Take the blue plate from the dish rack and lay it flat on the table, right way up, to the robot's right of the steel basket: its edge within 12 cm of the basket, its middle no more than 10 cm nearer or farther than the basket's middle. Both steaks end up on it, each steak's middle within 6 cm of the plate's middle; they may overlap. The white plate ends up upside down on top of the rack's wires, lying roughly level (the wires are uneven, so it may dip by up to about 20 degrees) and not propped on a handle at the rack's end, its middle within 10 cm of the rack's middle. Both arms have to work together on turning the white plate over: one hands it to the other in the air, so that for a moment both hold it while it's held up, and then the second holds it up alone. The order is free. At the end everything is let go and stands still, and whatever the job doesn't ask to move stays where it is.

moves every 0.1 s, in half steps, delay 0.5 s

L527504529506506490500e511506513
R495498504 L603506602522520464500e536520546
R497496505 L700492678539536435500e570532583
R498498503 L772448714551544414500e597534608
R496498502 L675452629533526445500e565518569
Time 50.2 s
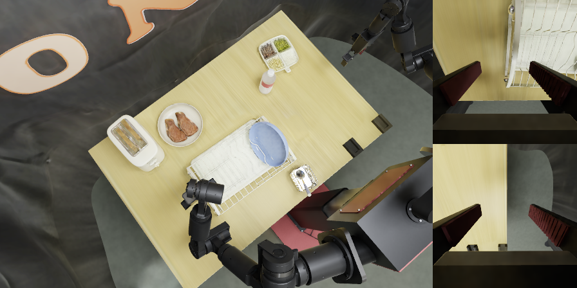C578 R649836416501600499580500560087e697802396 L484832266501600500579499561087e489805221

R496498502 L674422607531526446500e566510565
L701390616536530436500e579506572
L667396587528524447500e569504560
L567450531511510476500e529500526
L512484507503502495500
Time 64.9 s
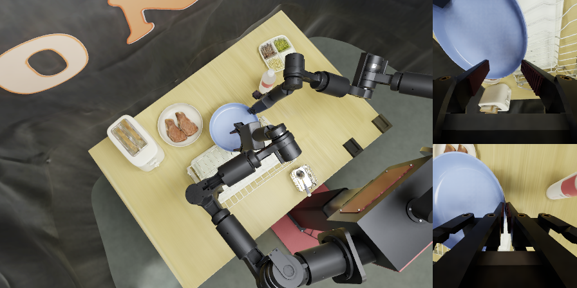C578 R536829355472596508572516568004e633774358 L518817323474595516527523406062e487763262

L355548590524412461500e527556497
L347588556516416463500e528556495
L353622520507422467500e529556493
L372646487500430472500e529550493
L401652467494440478500e527546492
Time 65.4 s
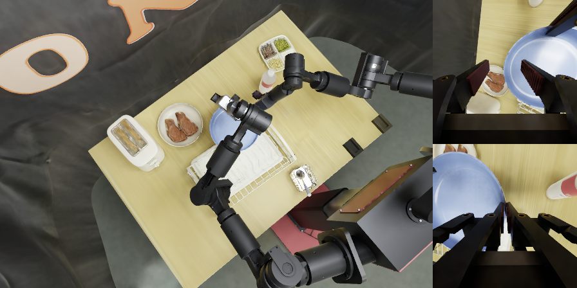C578 R536829355472596508572516568004e633774358 L504812357488592536581530450062e491772262

L431642456491452483500e523538492
L456614459493468489500e518530492
L479570472495482493500e512518495
L493528487498492496500e505508498
L499506497
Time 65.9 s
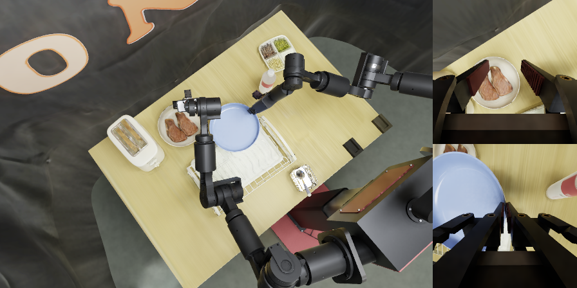C578 R536829355472596508572516568004e633774358 L464842364486592536597505525062e498786261

hold
hold
hold
hold
L500512504500500500492
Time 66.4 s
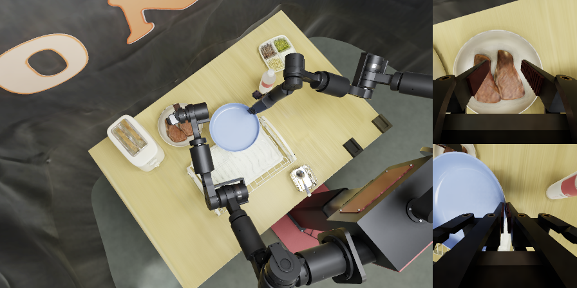C578 R536829355472596508572516568004e633774358 L458858358486595529592501540062e501791260

L498522508500500500492
L498528508500500500493
L498528508
L500528509
L500528509
L498528508
L499524506
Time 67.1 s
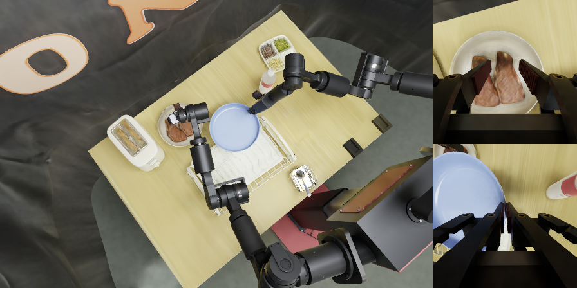C578 R536829355472596508572516568004e633774358 L458861360486594530591500540054e501790260

L500512504500498500460
L502504501500498500460
L500500500500500500460
L500500500500500500460
L500500500500500500460
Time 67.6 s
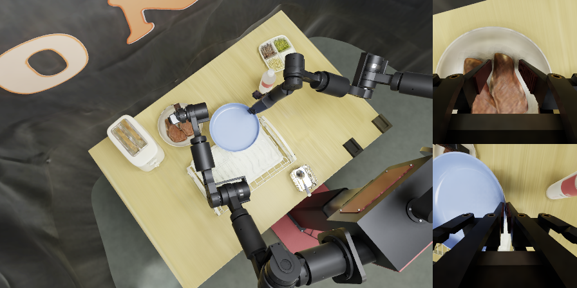C578 R536829355472596508572516568004e633774358 L457868362486594530591500541053e502790261

L500502500500500500460
L500482500
L500460500
L500434500500492500490
L499410502500482500490
